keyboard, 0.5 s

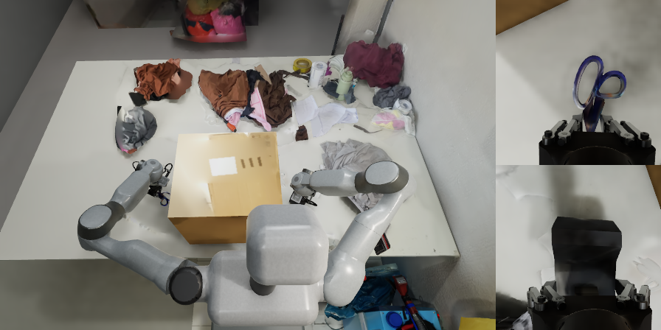R 259 1280 586, 18 93 33, -88 0 47, 81. L -484 1297 576, -16 98 6, -35 0 -93, 27. Camera 1352, -1 87 50, 100 2 0

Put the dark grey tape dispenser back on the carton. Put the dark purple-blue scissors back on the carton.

R> a9 r89 s4 q4 x42 L> a23 r94 w6 e5 x27
